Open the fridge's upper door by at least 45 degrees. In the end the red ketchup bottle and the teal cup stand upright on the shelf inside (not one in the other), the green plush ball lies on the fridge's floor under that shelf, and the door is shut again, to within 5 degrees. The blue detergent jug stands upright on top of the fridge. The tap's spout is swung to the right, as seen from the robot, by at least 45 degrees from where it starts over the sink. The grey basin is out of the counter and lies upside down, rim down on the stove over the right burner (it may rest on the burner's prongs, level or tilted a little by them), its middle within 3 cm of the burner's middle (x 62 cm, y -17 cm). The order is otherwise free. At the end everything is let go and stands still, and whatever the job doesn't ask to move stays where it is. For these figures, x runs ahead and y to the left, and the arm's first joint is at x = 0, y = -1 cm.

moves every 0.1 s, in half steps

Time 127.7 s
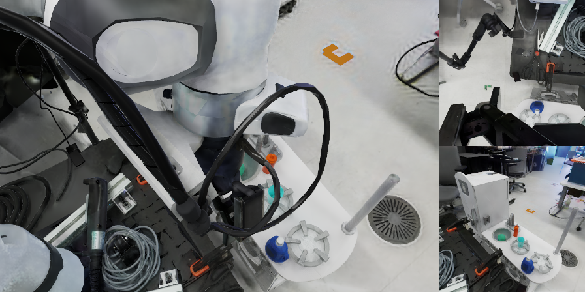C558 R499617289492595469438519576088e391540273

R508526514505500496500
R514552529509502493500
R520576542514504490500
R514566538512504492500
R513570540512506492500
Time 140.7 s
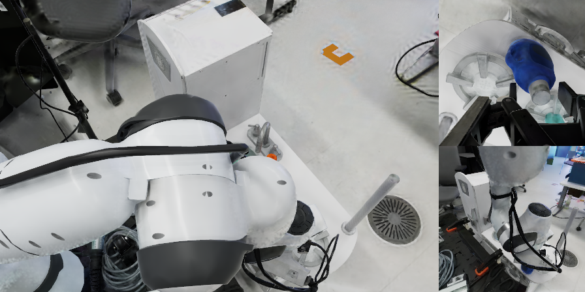C558 R546753323507598516408500540047e493593290

R496496499500500500460
R496496499500500500460
R498496499500500500468
R498496499500500500477
R499498498500500500477
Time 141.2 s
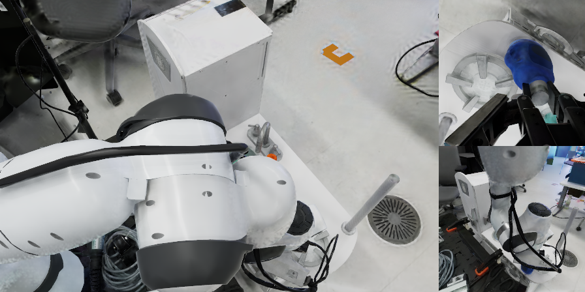C558 R545753323506599516408499540023e493593290

R500498500500500500478
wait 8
R498454507500494500490
R496408516500486500490
R488374541500482500490
R479354558499480502490
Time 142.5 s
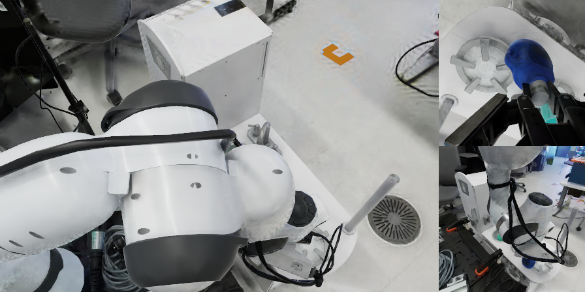C558 R546742328508598518407501536023e490585290

R466354574495482505490
R460360581495482505490
R457370586493484504490
R456376591493488504490
R458382597493492504490
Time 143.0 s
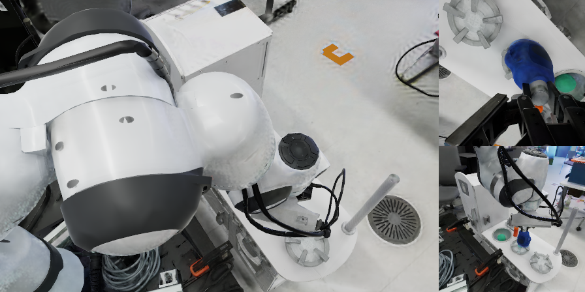C558 R542717346506598520403501523023e479567294

R460384598493492504490
R463386599493494504490
R463386601495496504490
R464388603495496504490
R465388607495496504490
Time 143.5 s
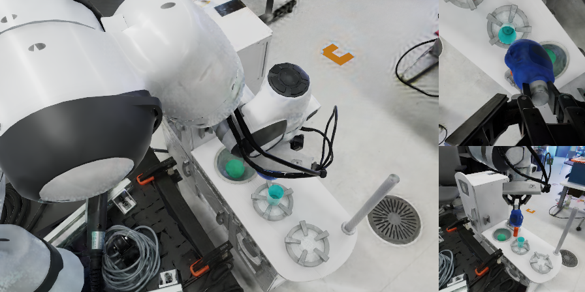C558 R535697366504598519401501515023e467555300

R468390610495496504490
R473390615497496503490
R475392619497496503490
R475394621497498503490
R474398623497498505490
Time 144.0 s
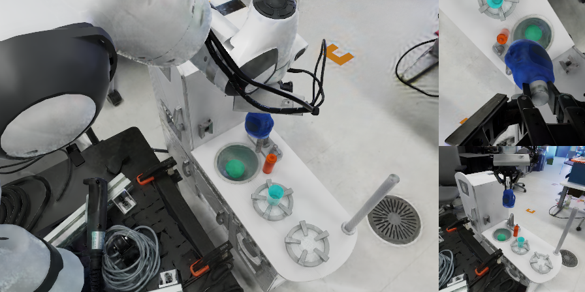C558 R527678388503598518400502508023e458550305

R473400628497496505490
R473404630497496505490
R472406632497496505490
R477420620497498503490
R482432609497498503490
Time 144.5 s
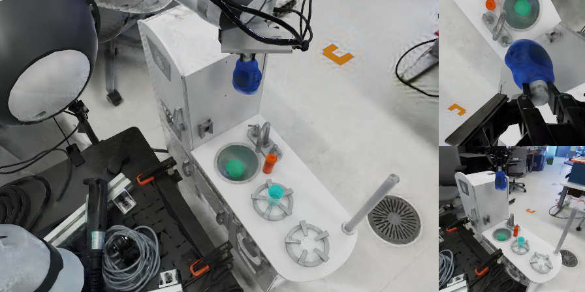C558 R519661410501598518400501501023e454549310

R487446597497498503490
R499468573
R502476574497502503490
R501478579496500501490
R496474590496498501490
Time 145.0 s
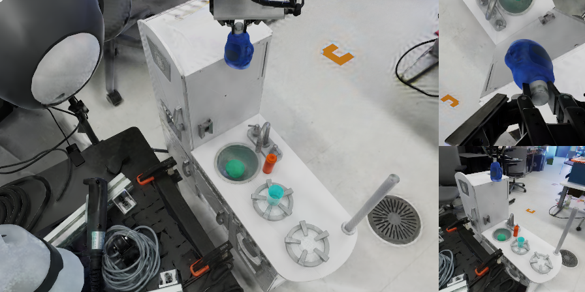C558 R515653422500598519400500497023e453550314

R500480575
R497484580496500501490
R496488584496500501490
R493488595494498502490
R498492577
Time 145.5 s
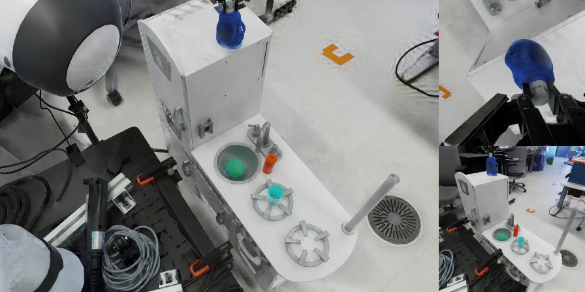C558 R509648436498598519400500491023e455555321

R497502582496500501490
R499510581496498499490
R499514581496498499490
R503516570496500499490
R508526558494500500490
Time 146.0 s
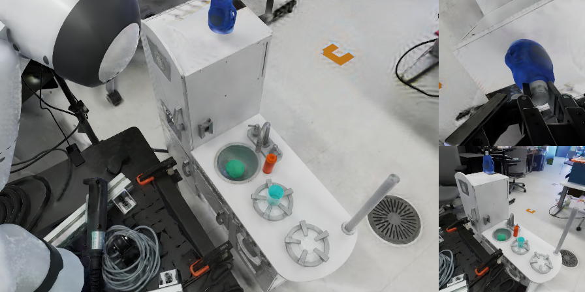C558 R504648449497598519401500485023e457561328

R514534544494500500490
R518536535494498500490
R520536528
R519532524495498497490
R520524519495498497490
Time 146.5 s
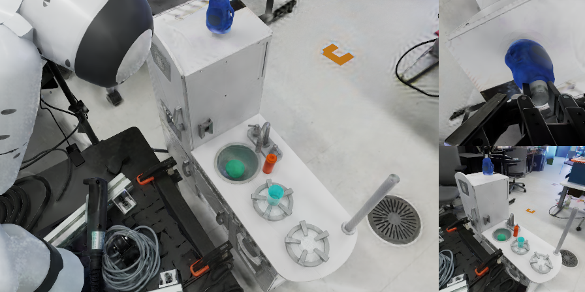C558 R503652453495598519402499482023e459566332

R520524513495498497490
R522524511495498497490
R521528509495498497490
R521528507495498495490
R521524507495500495490
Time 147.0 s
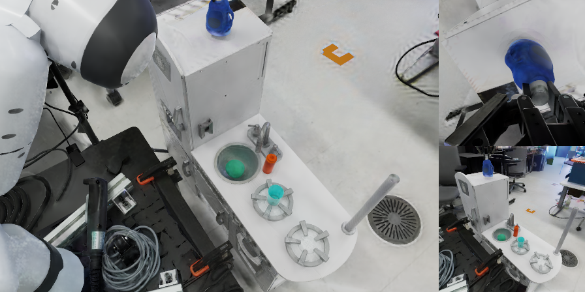C558 R503655454494598518402498480023e460567333

R521518509
R521514509
R522512511
R522512511
R521512509
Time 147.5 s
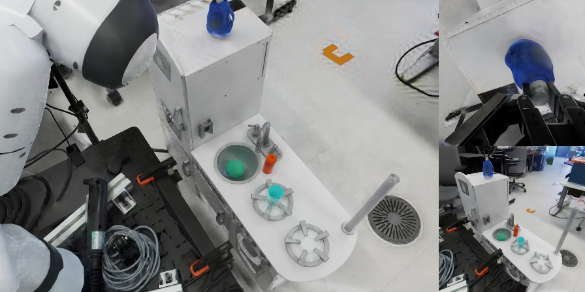C558 R504656454495598518402499479023e460568334

R519510507
R514504506
R509498504
R505494503
R502494499
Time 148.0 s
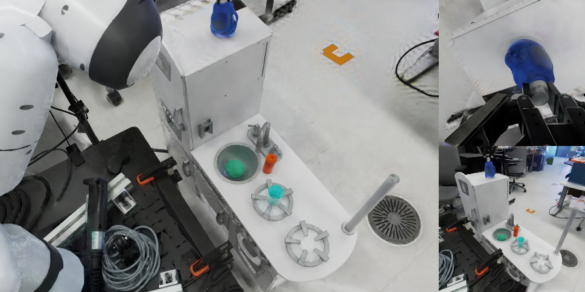C558 R506657455496599516402500479023e461570336

R499496498
hold
R497502497
R497502497
R497502497
R499502496
R499502496
R499502496
R499502496
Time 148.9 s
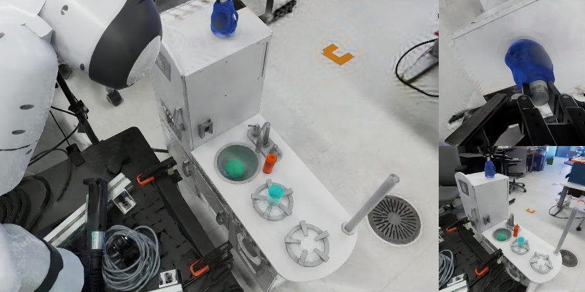C558 R506657455497599516402500480023e460570336

R499502496500500500525
R499500496500500500525
R499500498500500500525
R499498498502500499516
R499498498502500499507
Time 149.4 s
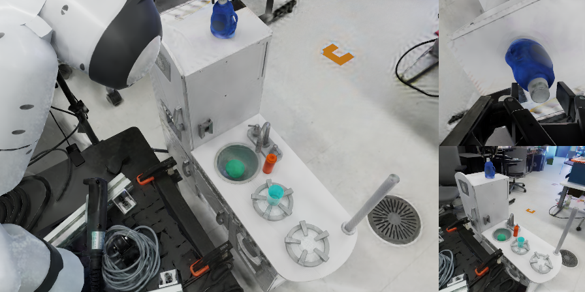C558 R506657455496599516402500480048e460570336

hold
hold
R502496499
R502496499
hold
hold
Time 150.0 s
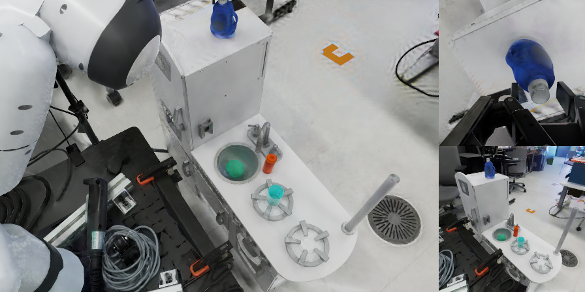C558 R506657455497599517402500480048e460570335

hold
R497480497
R498462494501498502500
R483442478499496502500
R466430458495496505500
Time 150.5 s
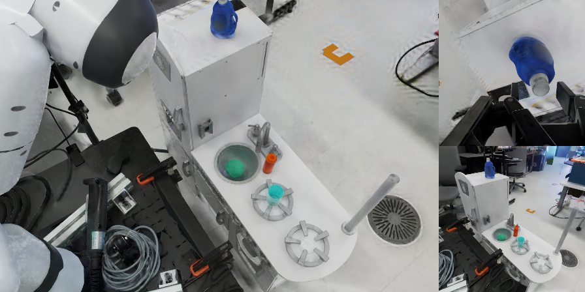C558 R506652454499598518402502480048e459567334

R464446458493496506500
R468466465494496508500
R477486477496496507500
R482498486496496507500
R485502492498496509500
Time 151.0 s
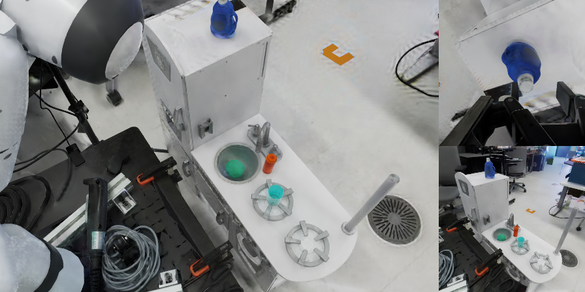C558 R504647450499599516402502480048e457562330

R486500495498496509500
R489496497498496507500
R493496498
R499494502
R501494504
